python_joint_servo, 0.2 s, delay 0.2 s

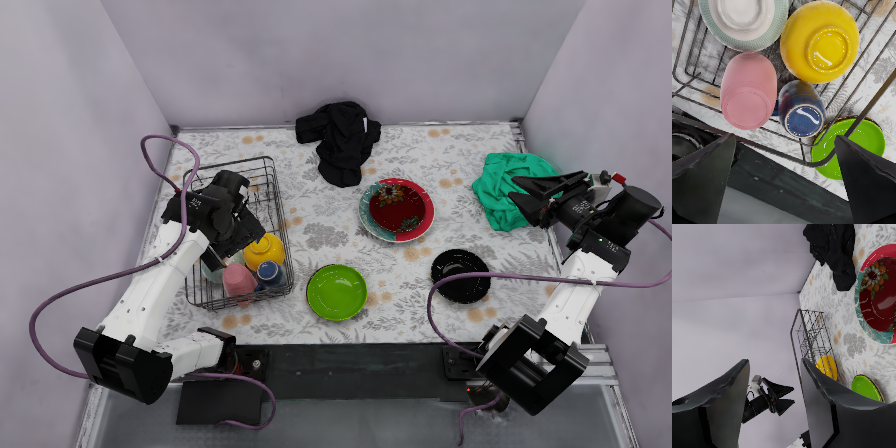R joints -43 60 49 -14 -68 64, 284 -335 308, 88 45 -17, -13 -13 -98, 42. L joints -19 68 70 -76 -17 -57, 207 254 198, 35 18 -92, 63 -77 9, 80. Camera -181 17 960, 51 2 -86, 0 -100 -3
right.servo_j([-0.746, 1.050, 0.858, -0.250, -1.183, 1.118])
right.gripper.move(0.042)
left.servo_j([-0.340, 1.182, 1.227, -1.332, -0.292, -0.994])
left.gripper.move(0.080)

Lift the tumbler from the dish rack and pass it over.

left.servo_j([-0.257, 1.183, 1.148, -1.386, -0.284, -1.043])
left.gripper.move(0.081)
